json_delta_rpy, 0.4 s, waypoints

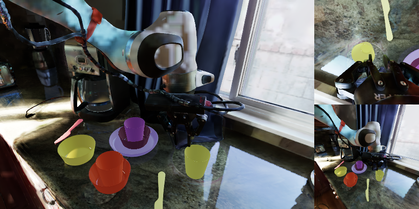R 591 -177 121, 4 -12 -99, -33 94 -13, 35. Camera 193 -407 481, 68 57 -47, 64 -76 1

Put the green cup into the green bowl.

{"arm": {"position": {"x": 7.8, "y": -3.5, "z": -6.1}, "rotation": {"roll": 0.1, "pitch": -0.1, "yaw": 0.1}}}
